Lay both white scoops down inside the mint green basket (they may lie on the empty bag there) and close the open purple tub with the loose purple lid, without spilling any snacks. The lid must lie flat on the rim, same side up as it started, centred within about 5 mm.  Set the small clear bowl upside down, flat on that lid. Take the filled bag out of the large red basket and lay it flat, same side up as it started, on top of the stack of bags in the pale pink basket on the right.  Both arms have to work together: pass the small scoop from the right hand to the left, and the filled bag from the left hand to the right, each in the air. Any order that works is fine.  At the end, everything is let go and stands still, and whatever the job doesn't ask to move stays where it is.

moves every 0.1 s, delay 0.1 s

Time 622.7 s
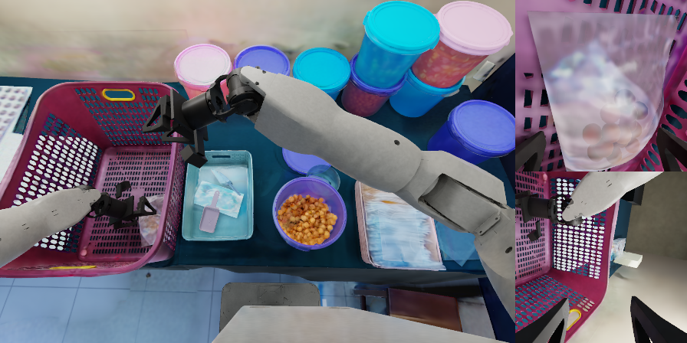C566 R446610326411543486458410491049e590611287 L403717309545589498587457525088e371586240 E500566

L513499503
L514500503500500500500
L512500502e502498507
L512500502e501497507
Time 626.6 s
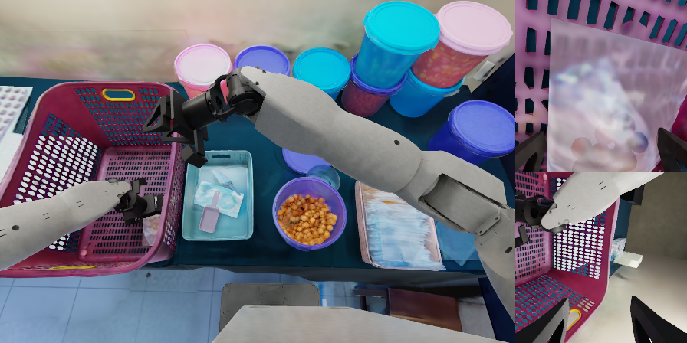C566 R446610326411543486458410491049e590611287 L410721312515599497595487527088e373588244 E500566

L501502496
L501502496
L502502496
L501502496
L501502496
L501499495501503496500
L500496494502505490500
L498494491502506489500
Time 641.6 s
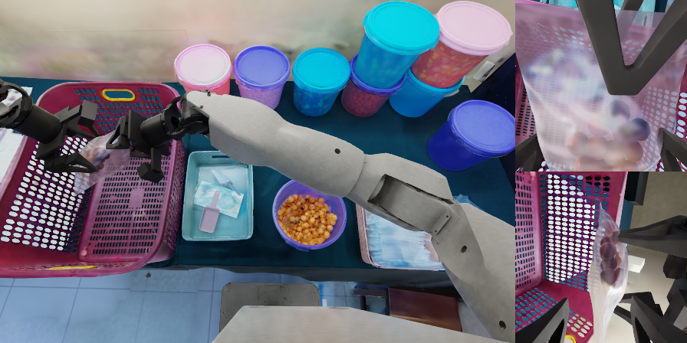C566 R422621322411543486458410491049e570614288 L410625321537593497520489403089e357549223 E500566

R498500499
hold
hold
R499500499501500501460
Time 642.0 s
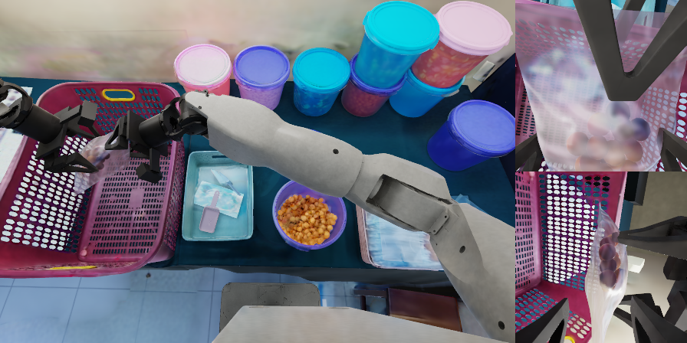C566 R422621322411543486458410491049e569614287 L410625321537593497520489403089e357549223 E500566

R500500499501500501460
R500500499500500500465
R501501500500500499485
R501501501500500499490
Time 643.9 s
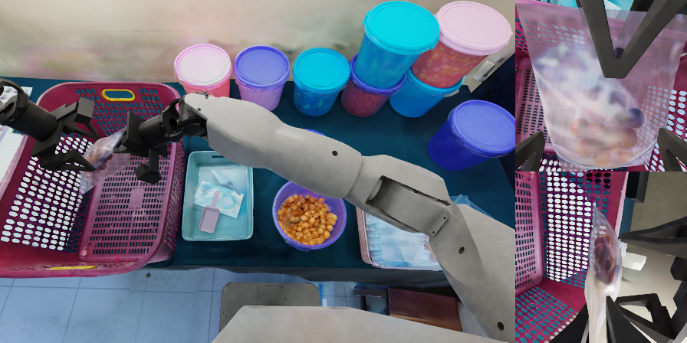C566 R421622323411544488457410491010e570614287 L409623322537593497519489403090e357549223 E500566

R528495501 L488482498
R539498505 L487482498
R529499507 L491487498
R527500504500502502491 L499490499501498498500
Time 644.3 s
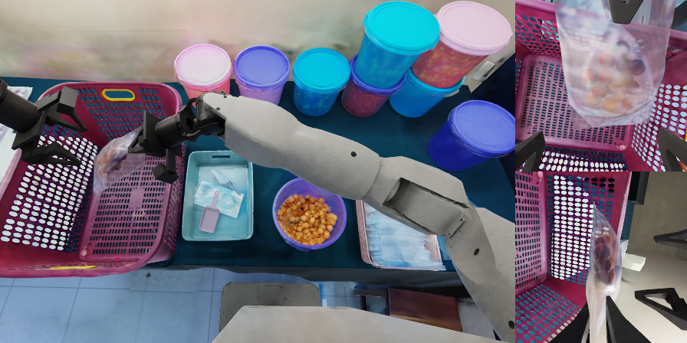C566 R431622324411544487457410491010e578615286 L406617322537593497520489403090e357547221 E500566

R529498500500504503491 L504491498502497496500
R535498498500506504491 L505489498503495495500
R528502503500505502491 L503492497502497497500
R528505504501508503491 L506495497502497497500
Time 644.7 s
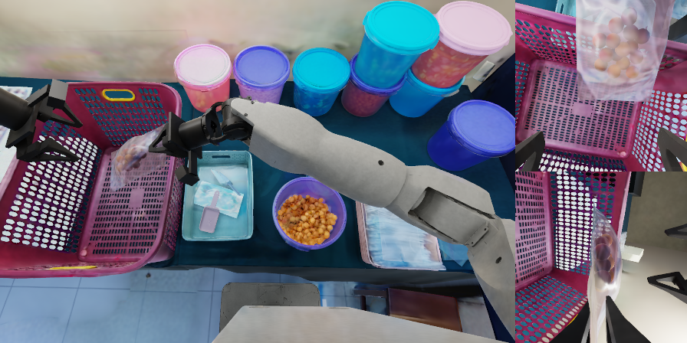C566 R443623324409541492460409493010e589617281 L407613322541591502524491403090e356546219 E500566

R530503502502512505491 L512497498503496496500
R527499497500511506491 L512498496502496496500
R532509499500513504491 L512499495502495496500
R534508502501516505491 L514499497503494494500
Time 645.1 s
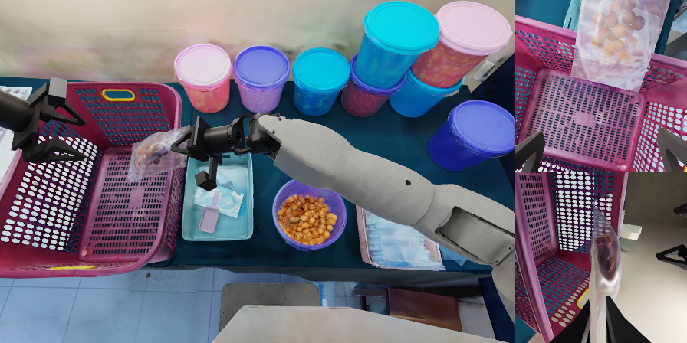C566 R454625326407536508464407497010e601621273 L411612323545589509529495404090e356545216 E500566

R524502497500510505491 L512499496501497495500
R526506497500510505491 L511499496501497496500
R531505502501515506491 L514499498503495495500
R524499500501511505491 L512499496502496496500
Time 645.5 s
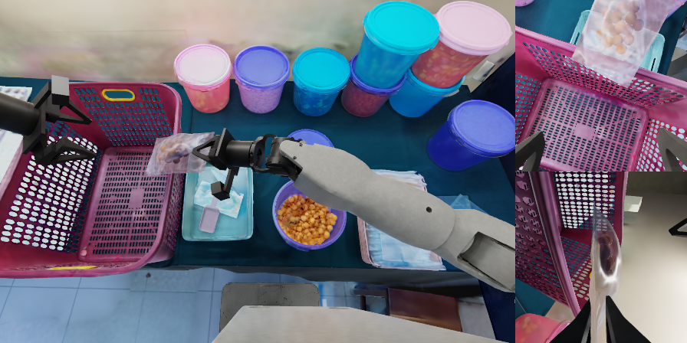C566 R465627327408529526470405502010e610624262 L416611323551585516535497406090e356545213 E500566

R527508497500511504491 L511500495502496496500
R530507499501514505491 L514499498503495495500
R524500499501511505491 L513499496502497495500
R526507496500510504491 L512500495502497496500
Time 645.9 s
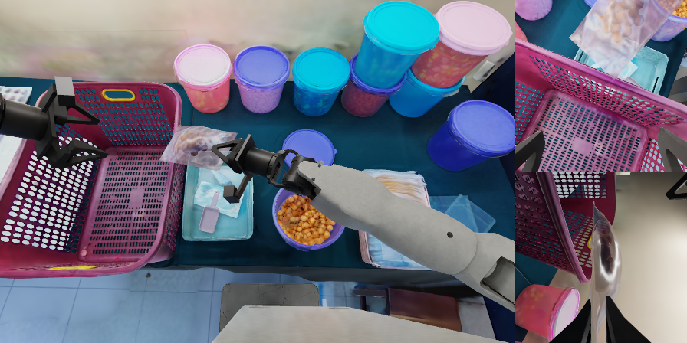C566 R476629327413523543477403506010e618626251 L421611323555580523541499409090e356544210 E500566

R532506500501514505491 L514499497503495495500
R526501499501512504491 L512499496502496495500
R527507496500511503491e511502470 L512500496502497496500
R530506496501513504491 L515500497503496495500
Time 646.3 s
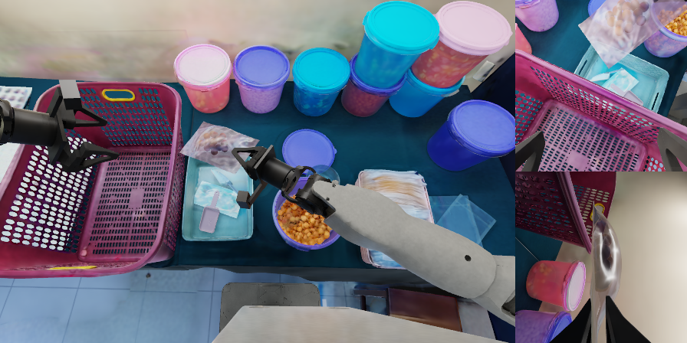C566 R487632328420519557483402508010e624627240 L426610323558576530547500411090e356544208 E500566

R526504497501512504491 L515500496502497495500
R526509493500511502491 L515501495502497495500
R532506496501513503491 L515500497503496495500
R530502497502512503491 L515500496502496495500
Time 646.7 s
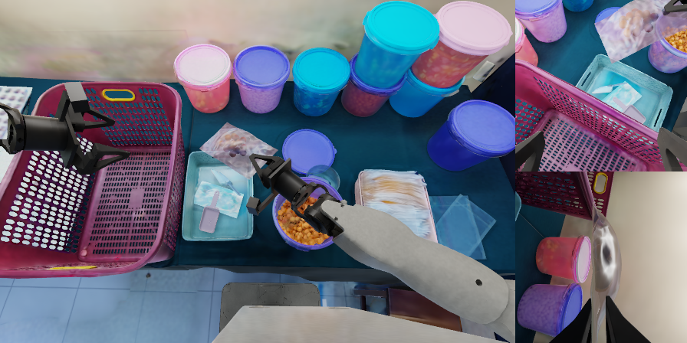C566 R499636327431515571489401510010e627628229 L431610323560570538552501414090e356543207 E500566

R530506496501512502491 L516502496503497496500
R532508495501513502491 L518502497504496495500
R530507494501513502491 L518503496502497495500
R530507493500512501491 L519504496502497496500
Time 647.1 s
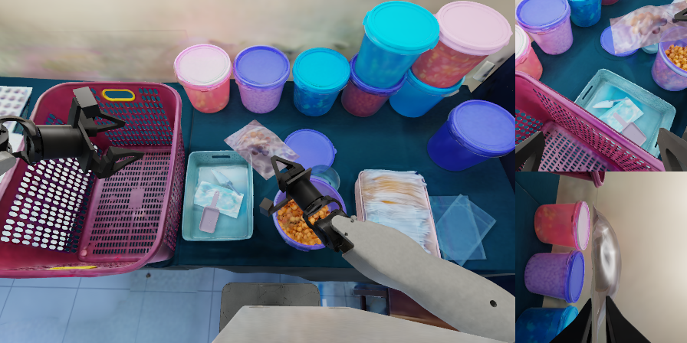C566 R512638326446512583493401510010e631627219 L438611323562564545557502418090e356544206 E500566

R533507493501513501491 L520504498504497496500
R533506493501513501491 L523504496503498495500
R533509492500512501491 L524506495502498495500
R533508492500512501491 L525506497503498495500
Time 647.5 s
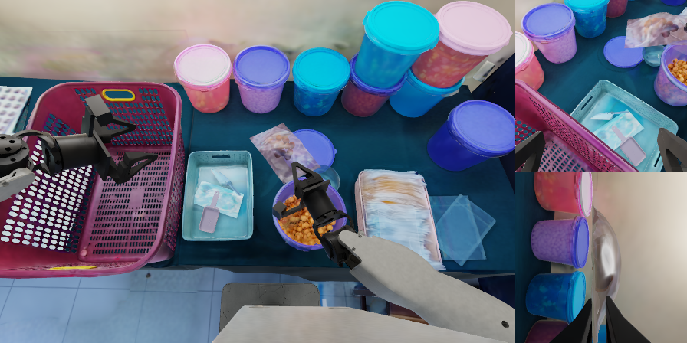C566 R525642324462511592496401510010e633626210 L444613323562559552562504422090e356544207 E500566

R534508493500513500491e496500469 L525506496503499495500
R533509492500513500491e491502465 L524506496503499495500
R532510490500514501491 L524506497503498496500
R529511488500513501491 L524507497502498496500
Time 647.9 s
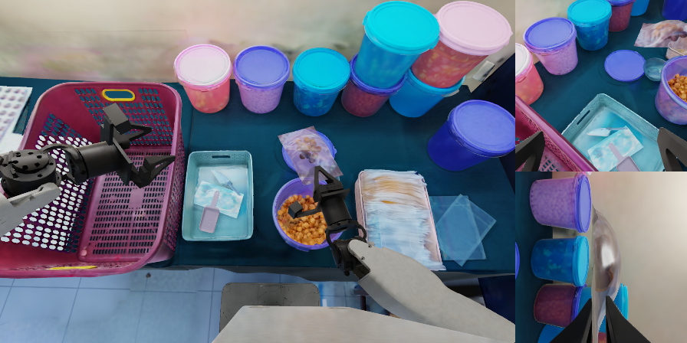C566 R541646323480510598497401510010e633625199 L452615323563552558565505424090e356546211 E500566

R531510491500512501491 L525506496502499495500
R535509494500513501491e481503462 L524506496503499495500
R534510492500513501491e473505457 L523507496503499496500
R519507492500509501491e473506464 L517505496
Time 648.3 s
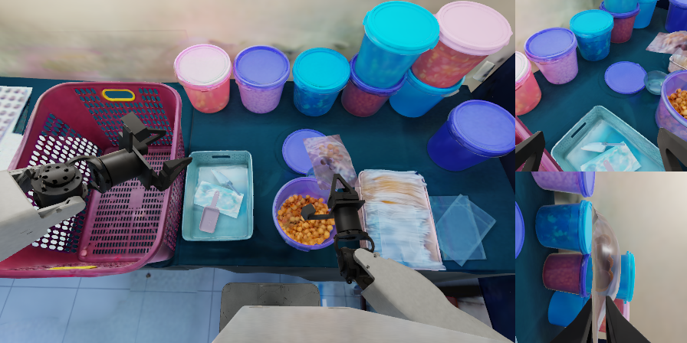C566 R555649321498509600499400509010e629626189 L459617322563545563569505427090e356549216 E500566

R516512486499506501491 L517504497501500497500
R524511488499507501491 L518504498503498497500
R535510491500510500491e479498467 L523506497503498496500
R523506494500507500491e474502470 L521505494501501497500
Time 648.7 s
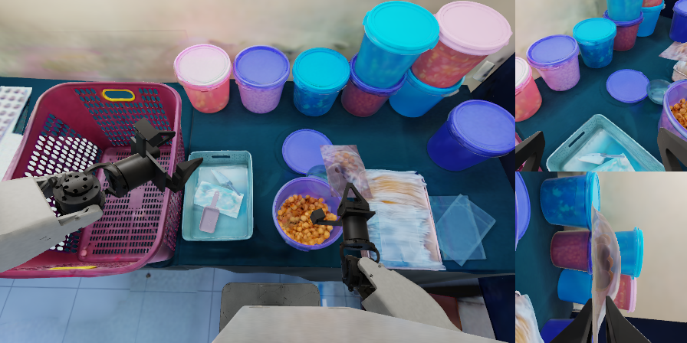C566 R564654316509510599500401510010e622626177 L465619323562540567571506430090e357552220 E500566

R518508490500505502491 L518504496502500497500
R519514484499504503491 L518505497503499496500
R533512487499506501491e485493473 L522507496503499496500e505519511
R524507492499505500491e482497478 L519507495e504517507
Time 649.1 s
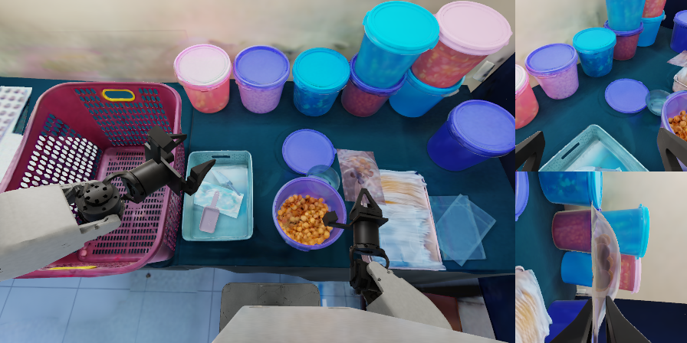C566 R575658313517511598502401511010e616626167 L471620322563535569573505432090e358556225 E500566

R516508489499503501491 L518507496502498497500e505519507
R517511485499501501491 L522512494502497496500e506524511
R531512485499502500491e497488480 L527515492502497495500e508528515
R523508490e494493485 L526512492501499495500e507523513
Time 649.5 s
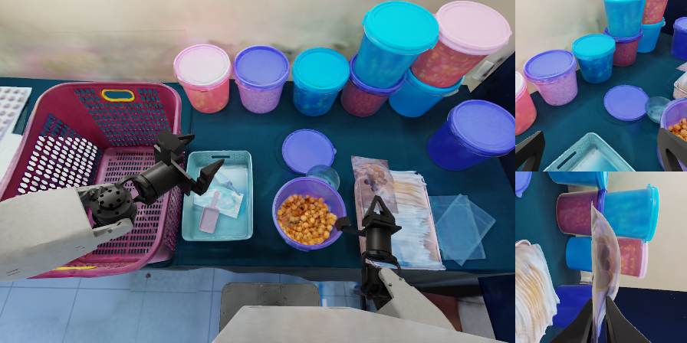C566 R584662309522512597503401512010e612624160 L475621323562531572575507434090e359560228 E500566

R518508488 L525511492501499495500
R518511485499500502491 L520507497502498496500
R530512484 L520507499503498496500
R521509488 L516505498502500497500
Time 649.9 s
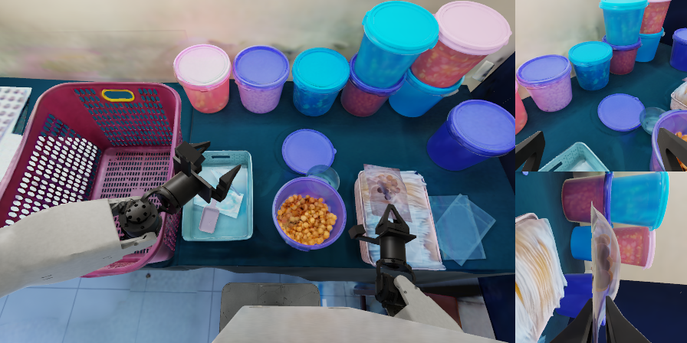C566 R594667304523514596504401513010e612620155 L484624321561524576577504437090e362569233 E500566

R518509488499499501491e513487494 L518506496501500497500
R522510486499499501491e515485494 L518506497502498497500
R529511485499499500491 L520507498503498497500
R522507490 L518505496501500497500
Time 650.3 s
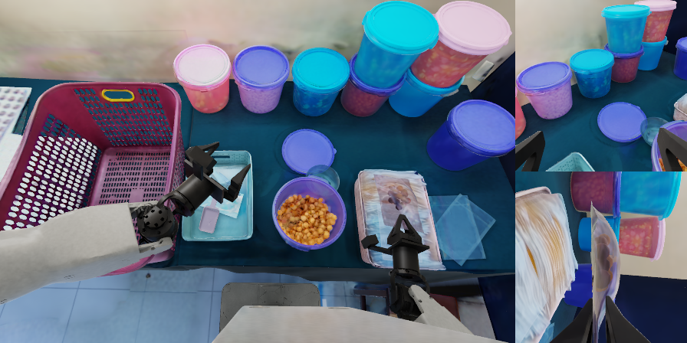C566 R604672298523516596505401515010e616616152 L489626322559519578579504439090e365575237 E500566

R516513488499499500491 L520506497502499496500
R516517489 L522507498504497496500
R516515491499499500491 L521509497503498496500e514526506
R510514496e504499503 L527507494502500495500e516528505
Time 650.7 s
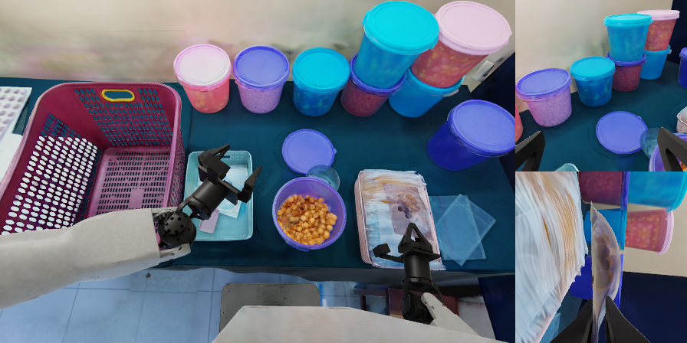C566 R612678293523517596504402517010e619613150 L496628322557513581582504442090e369583241 E500566

R501512500 L523508495502499496500
R499511502 L520511496502498497500
R500504504 L514505497
R499502503 L513503497501500498500
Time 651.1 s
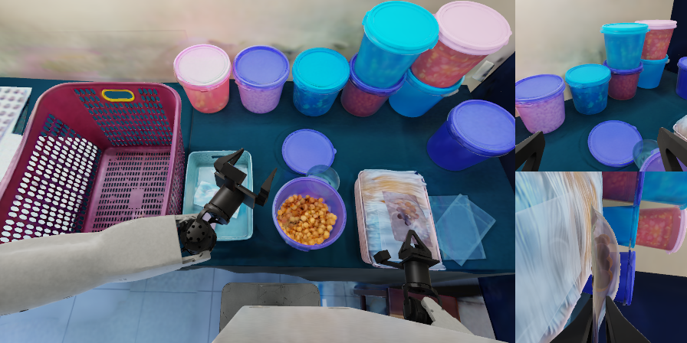C566 R614685291522520596503402519010e619613151 L504630321555506583583502444090e375592243 E500566

R498502503 L511503498501499498500
R498504502 L510505498
R498503502e503501506 L512503497501500498500e509514496
R499502503e504501506 L510502497e509514494
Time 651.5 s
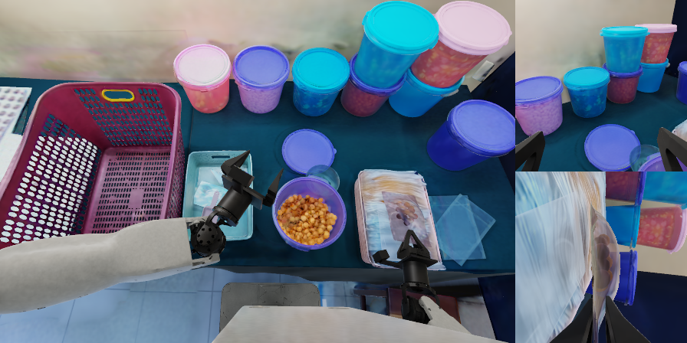C566 R613688291522519596504402519010e618614152 L507631321554504584584502446090e378596244 E500566

R500502504 L509506496500500498500
R502502504 L510508495500500498500
R500501503 L508503498
L505501498
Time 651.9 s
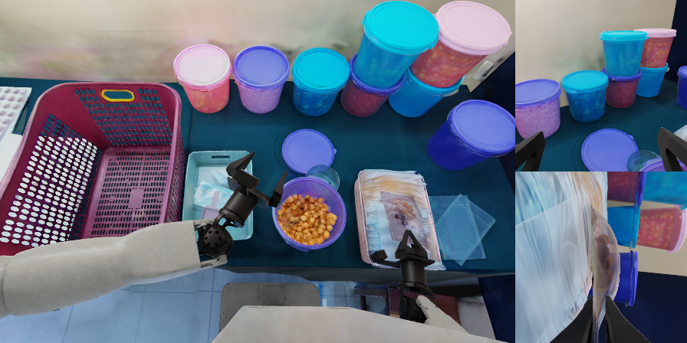C566 R613689292522518596503402517010e619615153 L509632321553501585585501447090e381601243 E500566

L502500498
L501501498
hold
R499498501
hold
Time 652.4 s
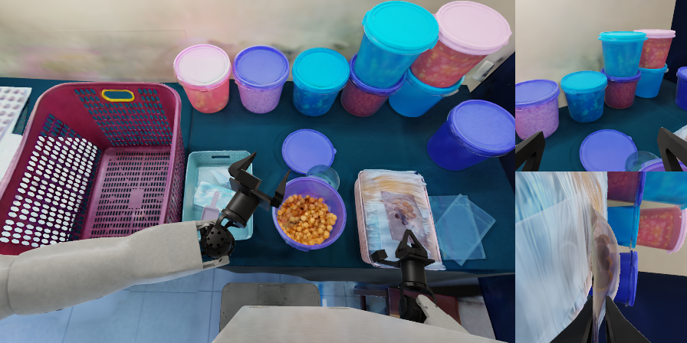C566 R613689292522517596503402517010e619615154 L510633320553501585585501447090e381602243 E500566

hold
R500499502493500502540
R500499503485500504540
R502494504483500504540
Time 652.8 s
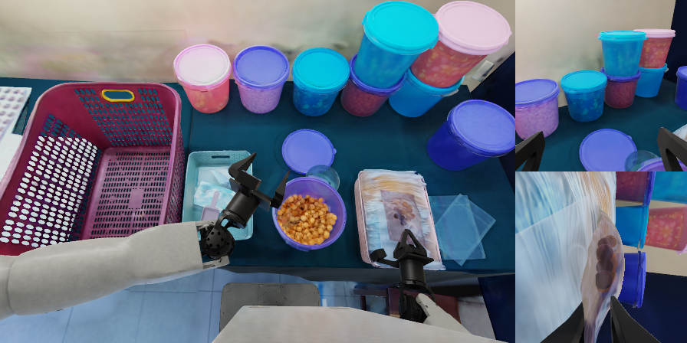C566 R612691292522526594507404526027e620615154 L510633320553501585585501447090e381602243 E500566

R504489505485500502540
R503494503483500502529
R501494504483499503515e533483517
R502494505484499503500e533484521
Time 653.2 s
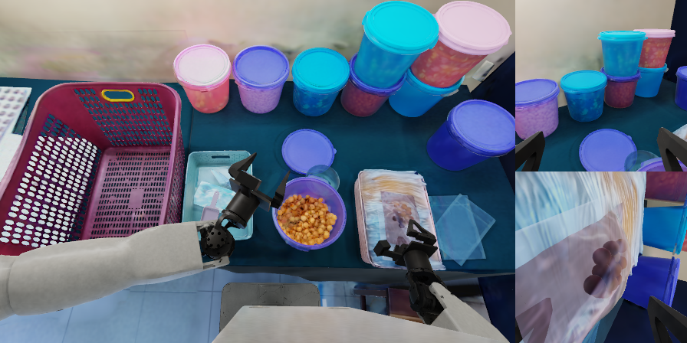C566 R613691293520551584513414549078e630610157 L510633320553501585585500447090e382602243 E500566

R504495506484499502500
R503495507484499503500
R501494508485499503500
R501495503485499503500
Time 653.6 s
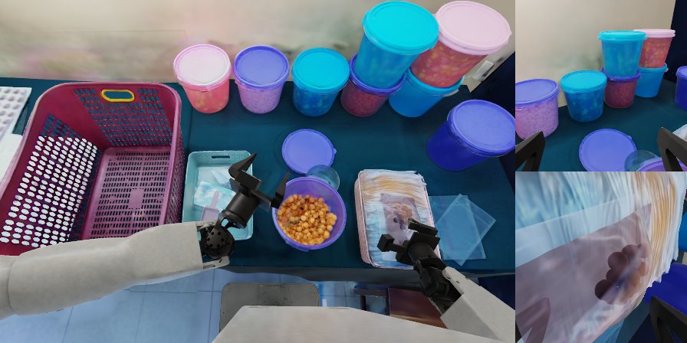C566 R613692293515572567518431570079e641605165 L510633320553501585585500447090e382602243 E500566

R502495499486500502500
R499495489493500501500
R496495481
R493489471
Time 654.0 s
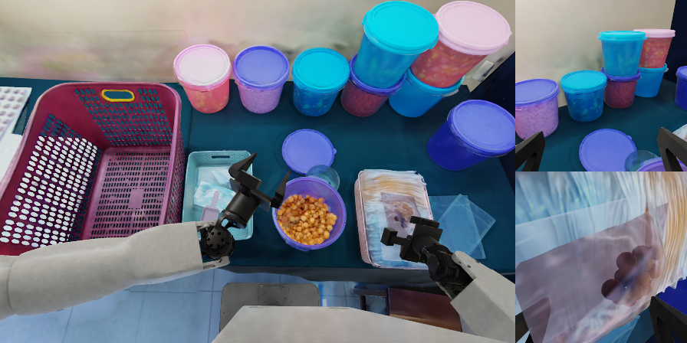C566 R613690293513581557519442579079e647602170 L510633320553501585585500447090e382602243 E500566

R492485465
R495465473
R497452479e506469477
R498466488e503480484
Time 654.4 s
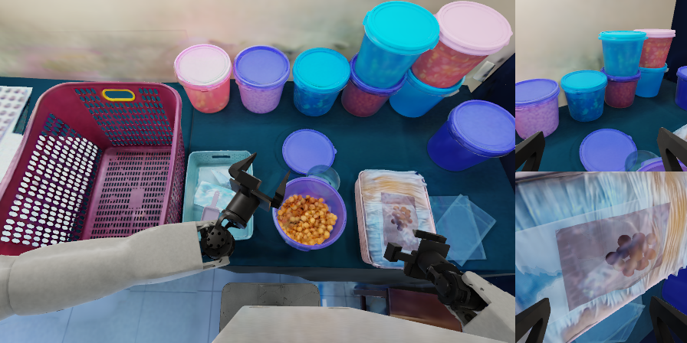C566 R611682282512582556520443580079e648594163 L510633320553501585585500447090e382602243 E500566

R497487491
R498501492
R501499499
R502498501
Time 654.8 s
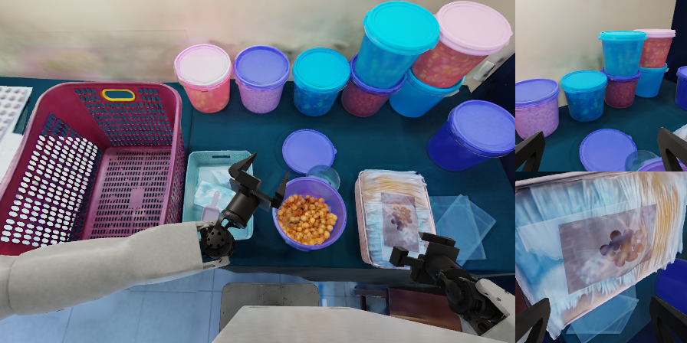C566 R609676279512582555520443580079e649590159 L510633320553501585585500447090e382602243 E500566

R502498501
R502498501
R502498500
R501498500
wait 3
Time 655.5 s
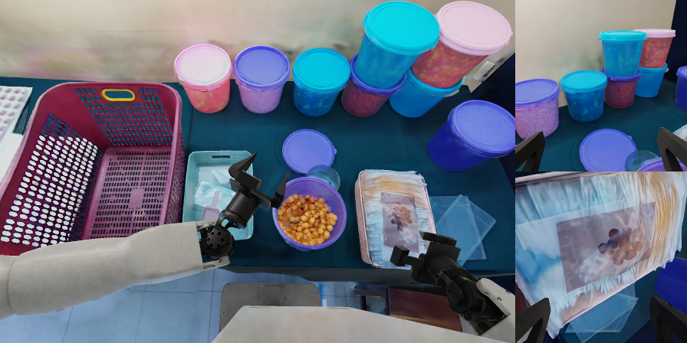C566 R610676279512582556520443580079e649590160 L510633320553501585585500447090e382602243 E500566

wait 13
R492498513496500500460
R484498525492499501460
R479494539491498502470e507529550
R481489549491499501490e503533555
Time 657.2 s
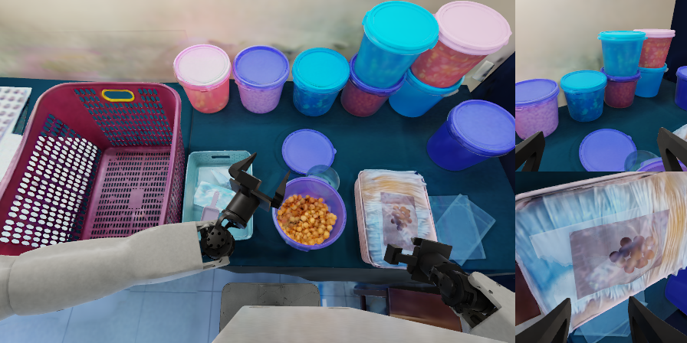C566 R606678280511586549520449584040e650593165 L510633320553501585585500447090e382602243 E500566

R477492549489499502500e498537560
R473493549487499503500e495540565
R471492555486499503500e491543572
R468490561486500503500e486546580
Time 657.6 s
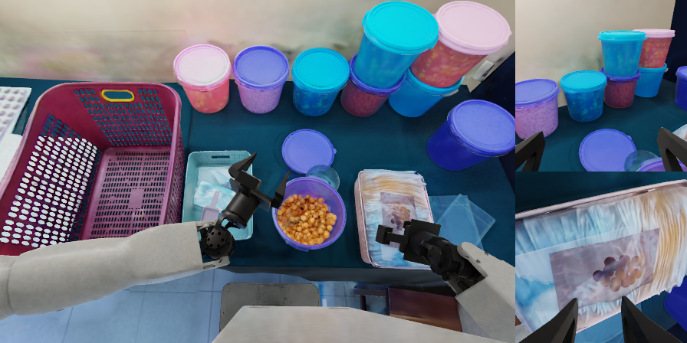C566 R602677290509590542520457588034e651601177 L510633320553501585585500447090e382602243 E500566

R465490564484500503500e480548586
R462489568483499504500e474549593
R466489560485499503500e473545579
R464487564484499504500e468546586
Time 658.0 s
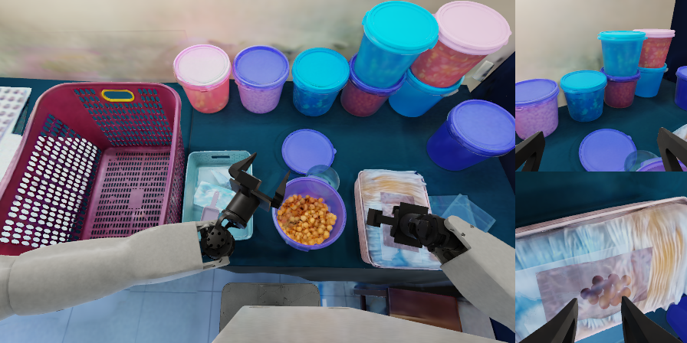C566 R597677298508594533520466592034e648609188 L510633320553501585585500447090e382602243 E500566

R461486568483499504500e463545591
R466487559486499503500e465539577
R463487562485499504500e461537583
R460488564484499504500e459532589
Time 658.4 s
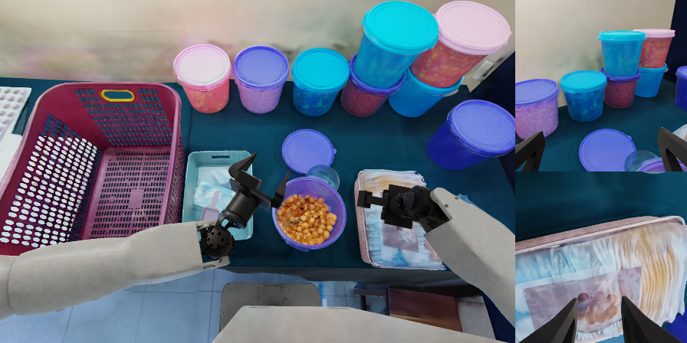C566 R592677307506597523521476595034e643617201 L510633320553501585585500447090e382602243 E500566

R459488567483499504500e459527594
R458492568483498504500e457522596
R457495570483498504500e455517598
R464494560486498503500e463511583
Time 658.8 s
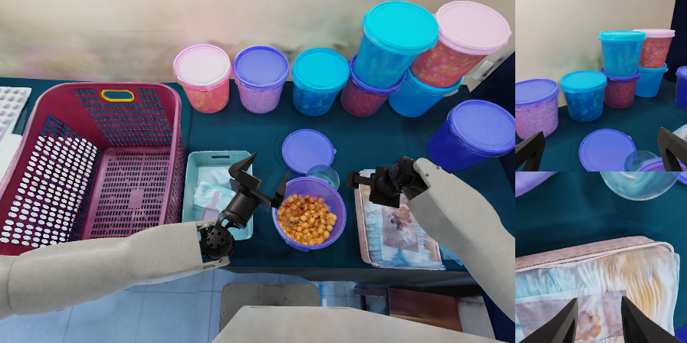C566 R586678318503599512522488597034e636623216 L510633320553501585585500447090e382602243 E500566

R463496560487498503500e462507582
R463501560488498503500e461504580
R464507559488499502500e459502576
R465512557489499502500e457499572
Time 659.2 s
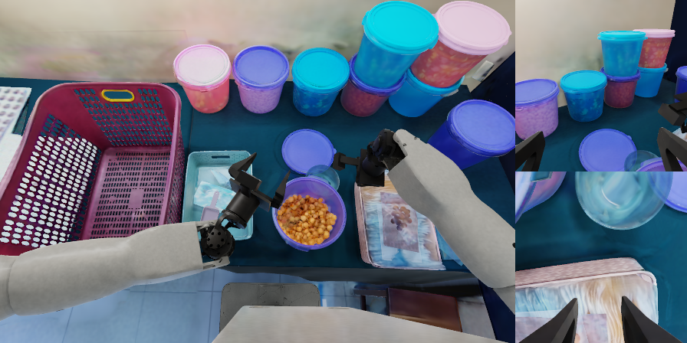C566 R578680330501600501521499598034e628626234 L510633320553501585585500447090e382602243 E500566

R466517553490499502500e457498565
R468520549491499503500e457497558
R473520542493499502500e461496549
R481512528496499502500e475495532
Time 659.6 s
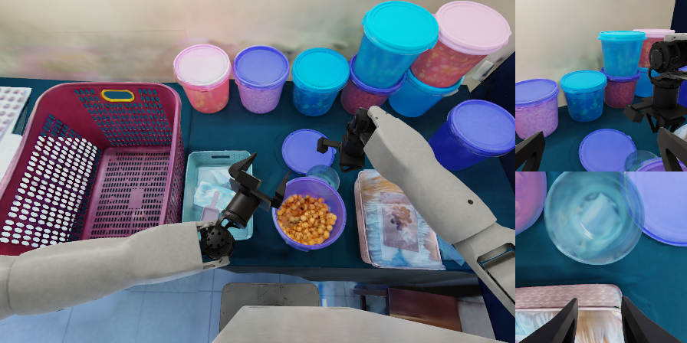C566 R570687345499599489521511597034e617627252 L510633320553501585585500447090e382602243 E500566

R487507519
R492506515499500501500
R495511512497500500500
R493508509e492493515
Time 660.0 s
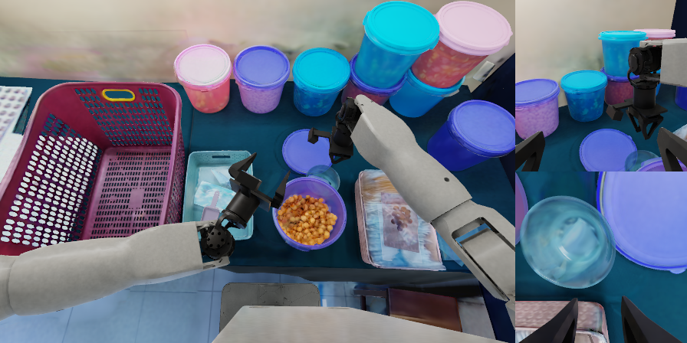C566 R565691353497599486520514597034e609625261 L510633320553501585585500447090e382602243 E500566

R491505508e496493513
R495500509
R498498511500501501500
R497502507
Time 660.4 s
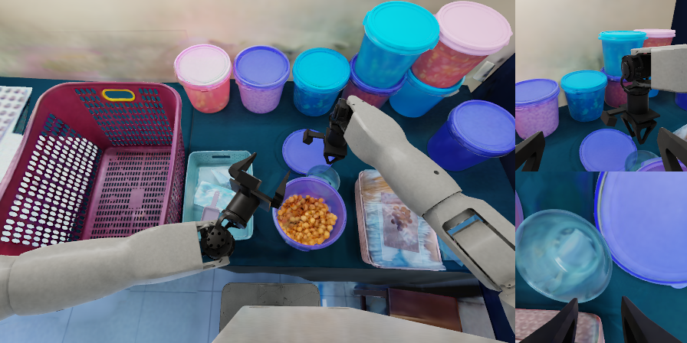C566 R563695355497599484519516597034e606624265 L510633320553501585585500447090e382602243 E500566

R496503506
R494503505499499501500e497493510
R495501503e500493509
R500497504
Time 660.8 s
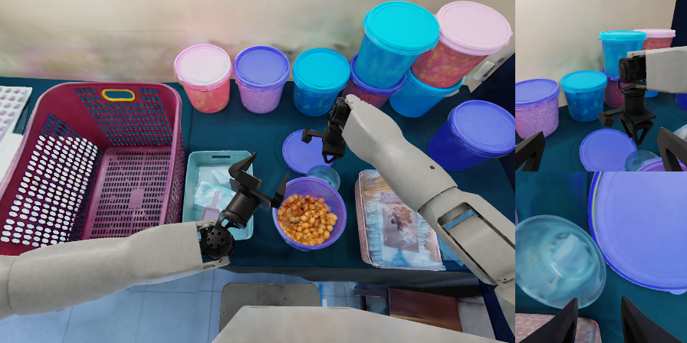C566 R561697356496598482519518596034e604624267 L510633320553501585585500447090e382602243 E500566

R502496504
R502497502
R501498501
hold
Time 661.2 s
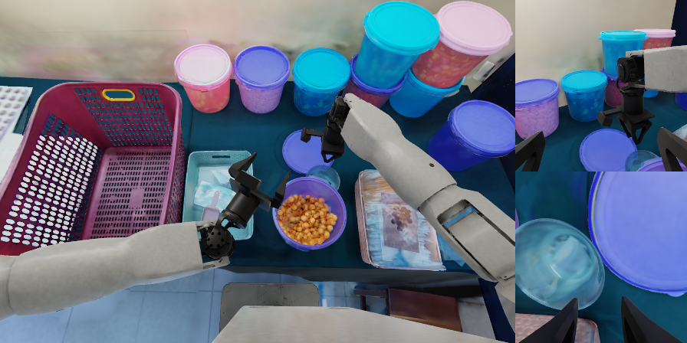C566 R561697357496598482519518596034e604623268 L510633320553501585585500447090e382602243 E500566

hold
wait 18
R501512498
R502522497
R501521495
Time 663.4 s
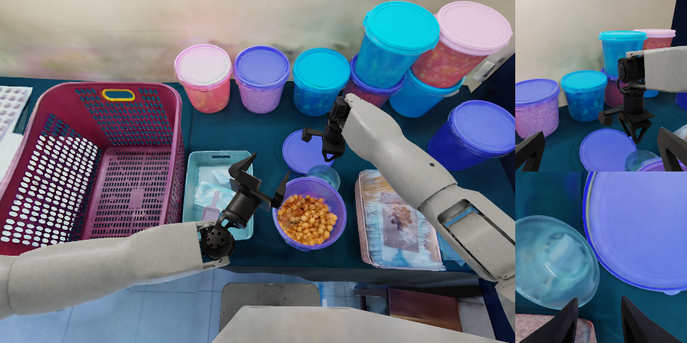C566 R563698358497599484519516597034e604623268 L510633320553501585585500447090e382602243 E500566

R497518493
R496517493
R496515494
R498511495e499498501
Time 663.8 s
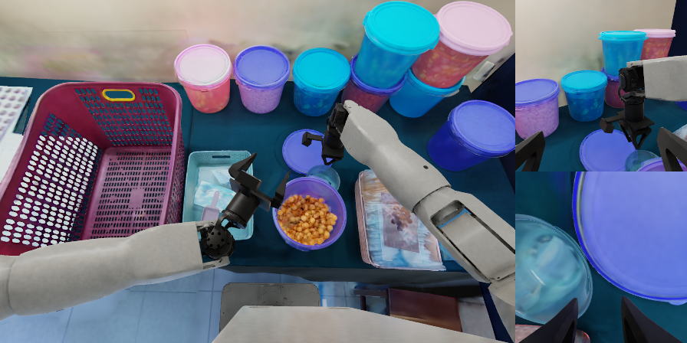C566 R563705358497599484520516597034e602624268 L510633320553501585585500447090e382602243 E500566

R498509496e500498502
R499507497
R500506499
R499506499
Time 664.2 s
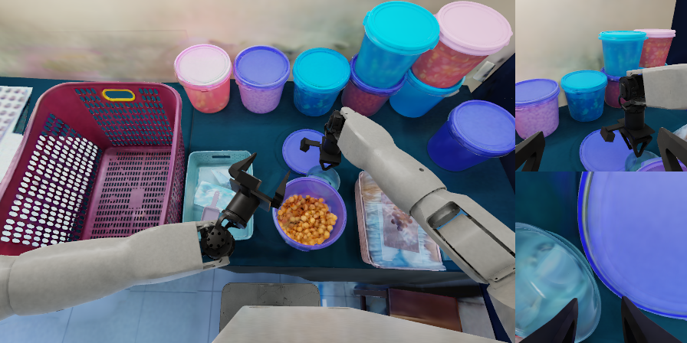C566 R562709355497598483519518597034e601625267 L510633320553501585585500447090e382602243 E500566

R499507497
R497507497
R497504498
R498501498
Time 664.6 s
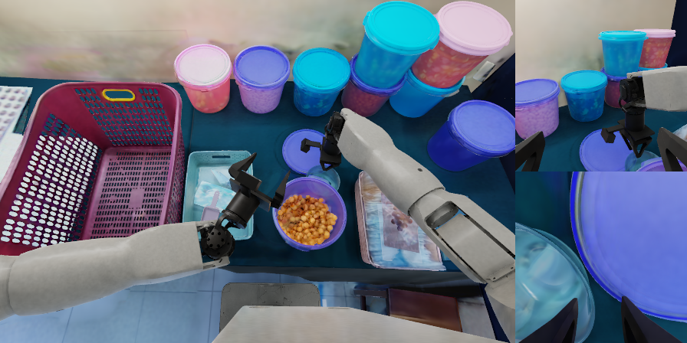C566 R563711356497599483520517597034e600625268 L510633320553501585585500447090e382602243 E500566

R498500498
R498500498
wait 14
R500499500500500500494 L500499500500500500494
R500499500500500500494 L500498500500500500494
R500499500500500500488 L500498500500500500490
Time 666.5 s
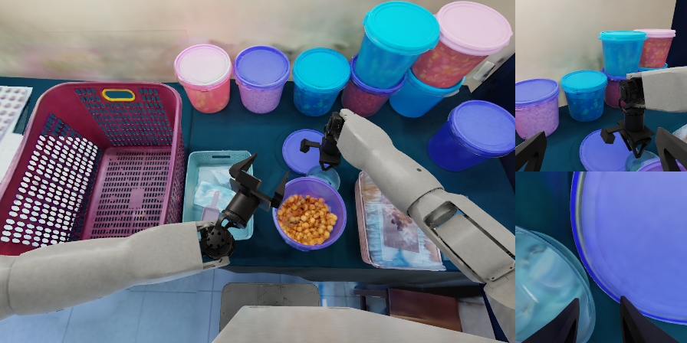C566 R563712356497599483519517597030e600625268 L510633320553501585585500447086e382602243 E500566

R500499500500500500488 L500498500500500500493
R500499500500500500488
R500498500500500500490
R500498501500500500492
